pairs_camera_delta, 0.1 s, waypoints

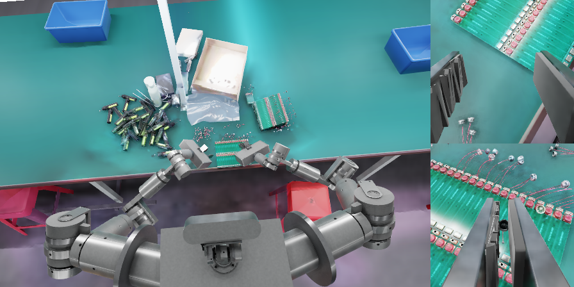R 145 11 1461, -38 -31 87, 87 -45 21, 6. L -38 52 1418, 50 0 87, 63 69 -36, 42. Camera 1381, -2 -46 -89

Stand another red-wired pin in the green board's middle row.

R: position x=+8 y=+15 z=-3 rotation rx=+0.3 ry=-0.3 rz=+0.1 grip=-2 | L: position x=+0 y=+0 z=+0 rotation rx=-0.6 ry=+0.1 rz=-0.3 grip=+1
